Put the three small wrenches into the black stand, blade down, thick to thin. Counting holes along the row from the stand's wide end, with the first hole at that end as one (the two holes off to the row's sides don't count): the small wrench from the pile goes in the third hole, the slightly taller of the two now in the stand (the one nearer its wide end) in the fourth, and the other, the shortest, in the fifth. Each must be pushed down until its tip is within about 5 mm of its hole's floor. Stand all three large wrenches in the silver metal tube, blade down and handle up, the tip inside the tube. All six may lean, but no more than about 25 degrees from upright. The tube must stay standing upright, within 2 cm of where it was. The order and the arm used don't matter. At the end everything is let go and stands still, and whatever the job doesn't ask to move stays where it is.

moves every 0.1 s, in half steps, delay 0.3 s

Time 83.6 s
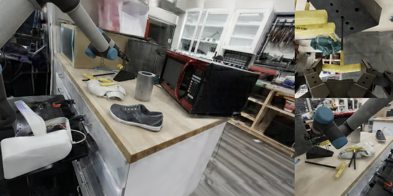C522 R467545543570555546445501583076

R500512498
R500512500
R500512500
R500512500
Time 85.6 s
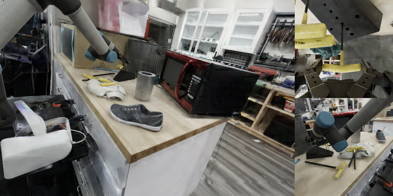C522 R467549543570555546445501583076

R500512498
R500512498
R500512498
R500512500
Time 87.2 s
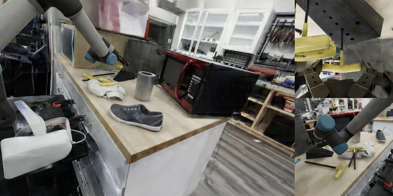C522 R467553543570555546445501583076

R500508500
R500506498
R500504498
R500504498
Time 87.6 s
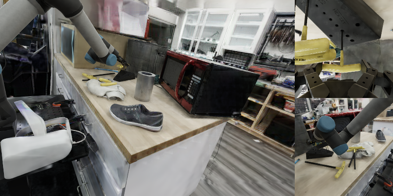C522 R467554543570555546445501583076

R500504500
R500504500
R500504500
R500500500
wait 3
R500500500500500500514
R500500500500500500509
R500500500500500500509
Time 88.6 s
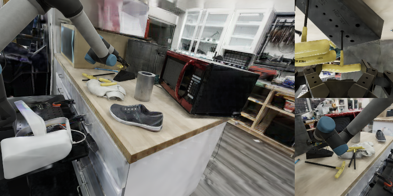C522 R467554543570555546445501583076

R500500500500500500509
R498496498500500500508
R495492497
R493476495
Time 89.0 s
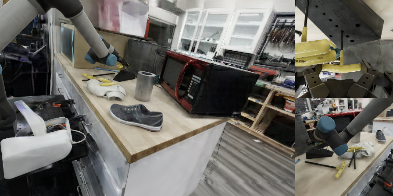C522 R467554543570555546445501583085

R489460493
R489428493
R489402495
R493382495
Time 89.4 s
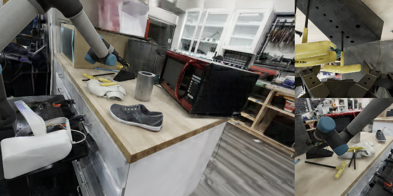C522 R466553542570555546444502583085

R495370497
R498380498
R498396500
R498424500
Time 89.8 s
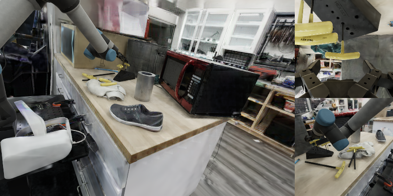C522 R466544542570556545444502583085

R498448500
R500464500
R500474502
R500480502
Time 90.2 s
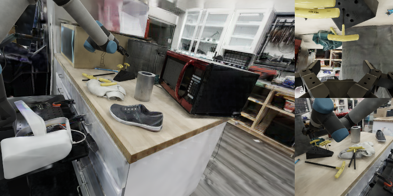C522 R465534542570556545444502583085

R500482502
R500484500
R500488500
R500492500
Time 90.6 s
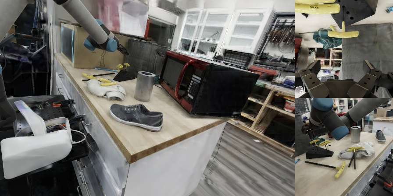C522 R465532542570555546444502583085

hold
hold
hold
R500504500
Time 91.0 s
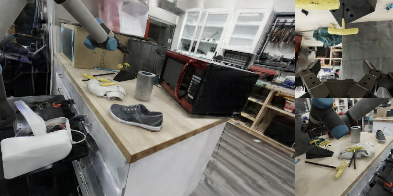C522 R465530542570555546445501583085

R500504500
R500504500
R500504500
R500504500
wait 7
R500504500
R502510502497500505500
R507518505491500509500
R511528507486500516500
R515536508483500523500
R517544506478500529500
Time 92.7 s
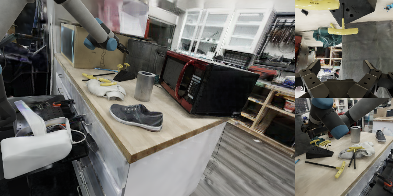C522 R465531542570556545444501583085

R518550501475502536500
R516554496469502541500
R512556488468504545500
R507556479465506549500
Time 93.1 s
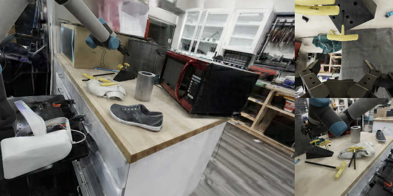C522 R467536543563566541444503583085

R501552467465508553500
R494548458463510556500
R489540449463510556500
R482532442463512556500
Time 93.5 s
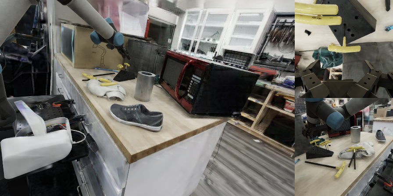C522 R468544541547584528445504583085

R475522437465514553500
R471512435467514551500
R469504436470514547500
R469498440474514542500
